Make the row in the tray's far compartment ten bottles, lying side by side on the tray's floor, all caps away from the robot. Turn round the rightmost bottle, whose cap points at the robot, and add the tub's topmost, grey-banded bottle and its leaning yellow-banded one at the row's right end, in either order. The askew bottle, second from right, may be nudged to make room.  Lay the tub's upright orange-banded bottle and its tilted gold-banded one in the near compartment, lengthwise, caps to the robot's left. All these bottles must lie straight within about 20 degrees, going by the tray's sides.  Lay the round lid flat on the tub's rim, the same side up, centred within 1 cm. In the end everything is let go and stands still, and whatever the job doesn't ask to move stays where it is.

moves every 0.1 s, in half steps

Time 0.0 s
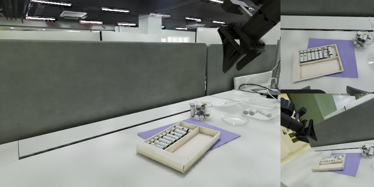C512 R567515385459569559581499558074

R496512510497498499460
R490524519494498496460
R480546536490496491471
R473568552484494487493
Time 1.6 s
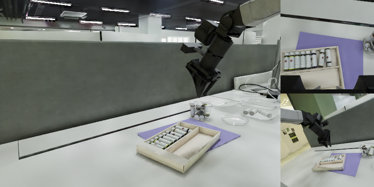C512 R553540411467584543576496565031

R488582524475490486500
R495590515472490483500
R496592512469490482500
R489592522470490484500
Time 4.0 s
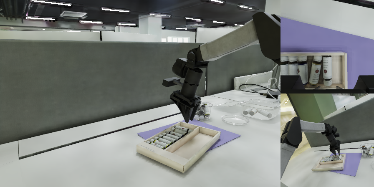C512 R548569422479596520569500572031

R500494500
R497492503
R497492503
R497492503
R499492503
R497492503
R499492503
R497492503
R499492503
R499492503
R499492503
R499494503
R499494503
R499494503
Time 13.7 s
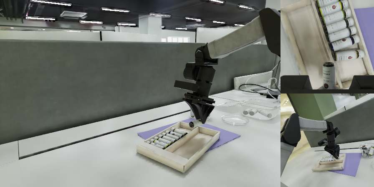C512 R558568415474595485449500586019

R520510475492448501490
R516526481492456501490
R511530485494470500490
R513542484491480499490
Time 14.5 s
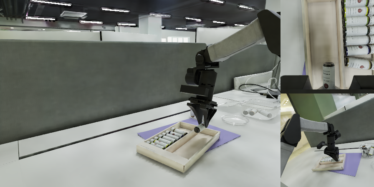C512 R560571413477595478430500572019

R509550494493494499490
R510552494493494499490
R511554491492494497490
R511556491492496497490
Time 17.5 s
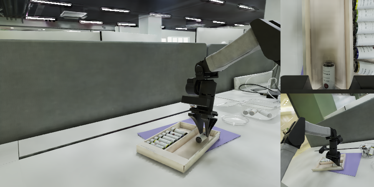C512 R561580412479594475428503569019

R499496503500500500523
R498496501501500502523
R498496501500500500519
R500496500
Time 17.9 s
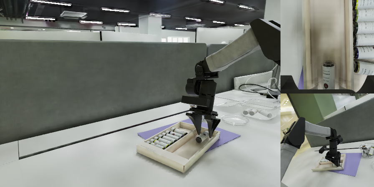C512 R561580412479594475428503569042

R498496501
R499496503
R499496503
R499472503505500502500
R497450503510500503500
R493440499519500494500
R490440491524500484500
R491458484527500470500
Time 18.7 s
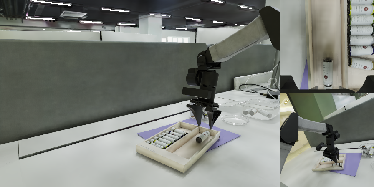C512 R560570412481597483428498569042

R485474484530500462500
R492486486531504459500
R499484492533506459500
R506482500531508464500
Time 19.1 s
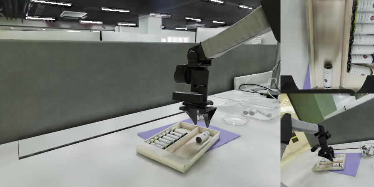C512 R556567408498600494426502567042

R509478505531508470500
R512484508530552477500
R513490510530596484500
R509496511535632490500
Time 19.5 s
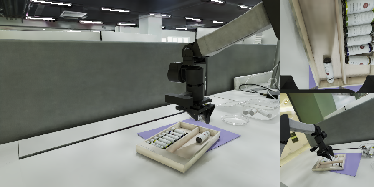C512 R556562408507599508444498583042

R506506510535648495500
R517532493529656497500
R524546479524660497500
R525544477528660500500
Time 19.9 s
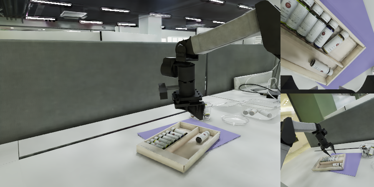C512 R555560411513597519514479597042

R520538481534660504500
R517534484539660510500
R517534489542660513500
R517536495546658518500
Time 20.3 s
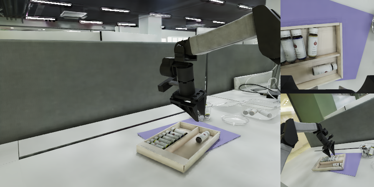C512 R555560409521594525576468556042

R516534498551656520500
R514530498555654525500
R505512507566652529500
R496492521578648538500
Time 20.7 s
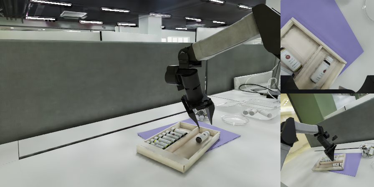C512 R558566405534591526594470484042

R492486529586648541500
R489494526572606529500
R483504522555566512500
R478516515542532498500
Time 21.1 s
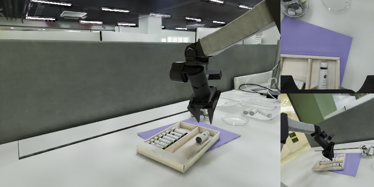C512 R557564407539585536576493435042

R476522503536516488500
R483528496533508480500
R490530496530506477500
R499534498523506478500
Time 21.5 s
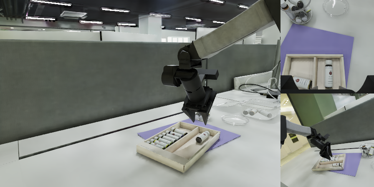C512 R553563406544576547574499432042

R504538499520506479500
R507548497516506476500
R508552493514504475500
R508554488509502475500
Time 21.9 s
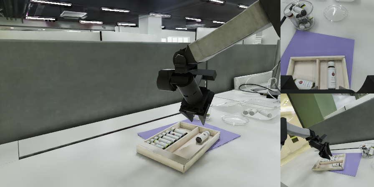C512 R551564406549569554572503431042

R508548488508502477500
R513542490504502479500
R516540491501502482500
R515538494498502484500
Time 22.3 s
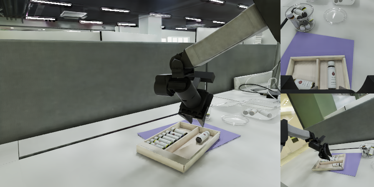C512 R551565406551565556572503431042

R514536492498500486500
R512538493497500486500
R512538493497500486500
R511536491495500487500
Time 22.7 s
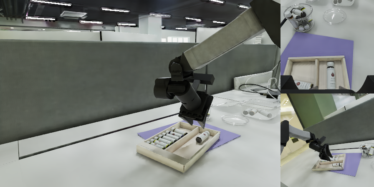C512 R552568406553563556572501430042

R506524493496500491500
R501506497
R498494501
R495490504
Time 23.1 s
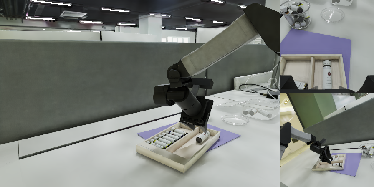C512 R553570404556562555572496430042

R495492504
R495492504
R497494503
R496496501
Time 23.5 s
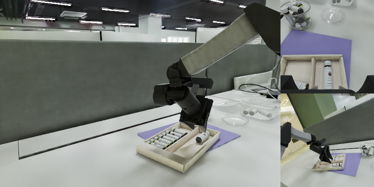C512 R553570405556562555572497430042

R496496501
R498496501
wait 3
R510508509
R520518518
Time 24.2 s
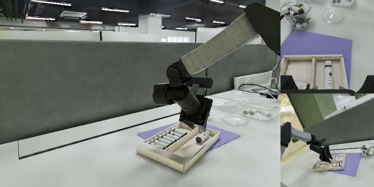C512 R553570405555562555572498431042

R529528525
R535534529
R532532532
R521522526
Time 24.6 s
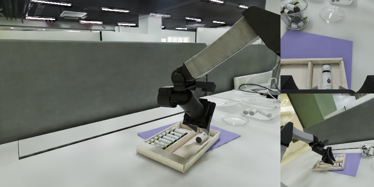C512 R557574408556562554571497430042

R512520519
R510522513
R512524513
R516526513
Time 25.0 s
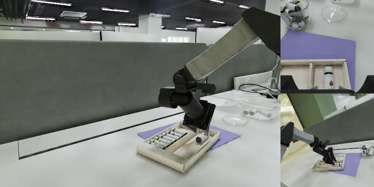C512 R557575410555563555572498431042

R517524510
R516528508
R516532507
R517534504
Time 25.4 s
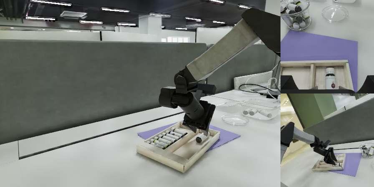C512 R557576411554563556572500431042

R519534503
R520532501496502495500
R518528501
R517528500496500495500
R517528500496500495500
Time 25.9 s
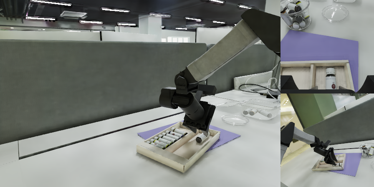C512 R557577411554563556572501431042

R517528500
R517526500496500495500
R512520497
R506508498
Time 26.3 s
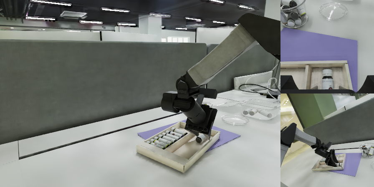C512 R559580411556563555572497430042

hold
R496496501
R498496501
R498496501
